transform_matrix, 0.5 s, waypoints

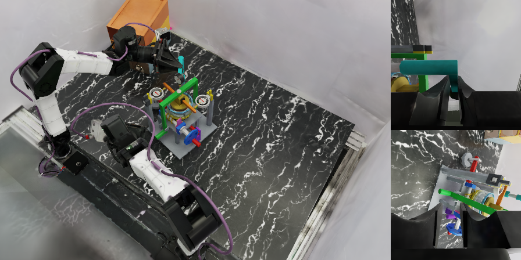R 170 57 187, 47 60 -65, 69 21 70, 30. L 408 68 287, 49 -87 1, 1 2 100, 12. Camera -167 -423 1105, 42 31 -85, 60 -80 1
right matrix: -0.556 0.685 0.470 0.170 0.770 0.212 0.602 0.057 0.313 0.696 -0.646 0.187; gripper: 0.030
left matrix: 0.869 0.014 0.494 0.408 0.494 0.017 -0.869 0.068 -0.021 1.000 0.008 0.287; gripper: 0.012

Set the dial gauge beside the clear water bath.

right matrix: -0.556 0.686 0.469 0.170 0.770 0.213 0.602 0.057 0.313 0.696 -0.647 0.187
left matrix: 0.860 0.014 0.510 0.410 0.509 0.019 -0.860 0.069 -0.022 1.000 0.010 0.280; gripper: 0.000
